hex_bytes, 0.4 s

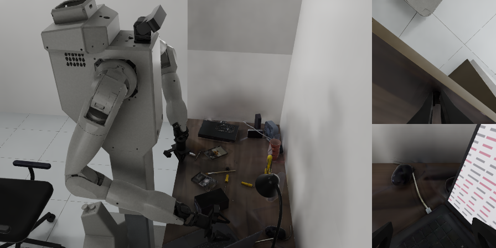R 175 1219 982, 93 35 -10, -11 0 -99, 89. L -29 1319 1559, 0 100 1, -57 -1 82, 9. Base. Camera 1334, 0 56 83, 100 0 0

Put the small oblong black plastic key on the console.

80080080080080080002B70387C5DF7EB82E6F7EF9800800800
